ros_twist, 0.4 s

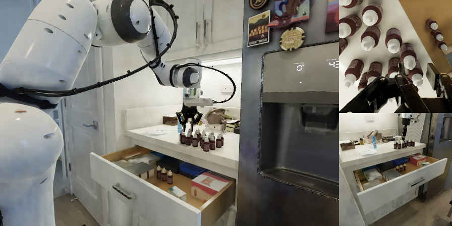R 695 -132 86, 12 10 -99, -57 82 2, 36. Camera -183 -369 278, 93 36 -12, 36 -93 0

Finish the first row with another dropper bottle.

twist: {linear: {x: 0.001, y: -0.001, z: -0.029}, angular: {x: 0.00, y: 0.00, z: 0.00}}
gripper: {position: 0.036}
